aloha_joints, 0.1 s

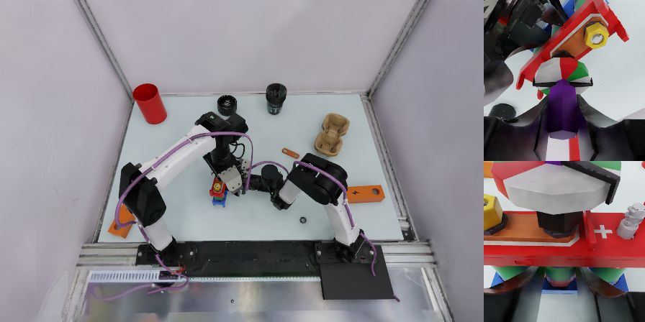R joints 49 124 42 79 -29 -2, 253 110 68, 20 98 -6, 98 -20 1, 36. L joints -42 99 93 -85 1 106, 258 121 189, -1 -1 -100, -54 84 0, 26. Camera -183 30 969, 51 1 -86, 0 -100 -2
[-0.737, 1.730, 1.631, -1.489, 0.011, 1.845, 0.30, 0.849, 2.162, 0.725, 1.370, -0.512, -0.035, 0.41]

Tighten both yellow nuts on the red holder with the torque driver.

[-0.742, 1.753, 1.755, -1.598, 0.007, 1.727, 0.14, 0.849, 2.162, 0.725, 1.370, -0.512, -0.035, 0.23]
